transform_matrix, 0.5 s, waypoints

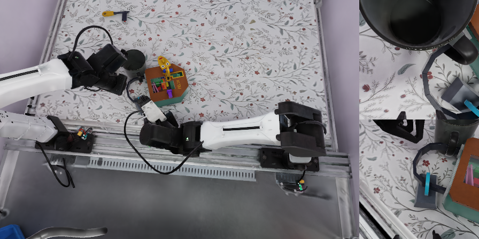R 86 92 108, 57 55 -61, 68 -74 -3, 29. L 205 214 89, 32 -15 -94, -29 -95 5, 26. Camera -154 -21 854, 31 2 -95, 8 -100 1
right matrix: 0.465 0.677 0.570 0.086 0.401 -0.735 0.547 0.092 0.789 -0.026 -0.613 0.108; gripper: 0.029
left matrix: 0.900 -0.295 0.320 0.205 -0.259 -0.954 -0.151 0.214 0.350 0.053 -0.935 0.089; gripper: 0.026

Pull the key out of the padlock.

right matrix: 0.466 0.677 0.570 0.086 0.400 -0.736 0.546 0.092 0.789 -0.027 -0.614 0.108; gripper: 0.030
left matrix: 0.698 -0.675 0.239 0.203 -0.520 -0.707 -0.479 0.201 0.492 0.210 -0.845 0.139; gripper: 0.027
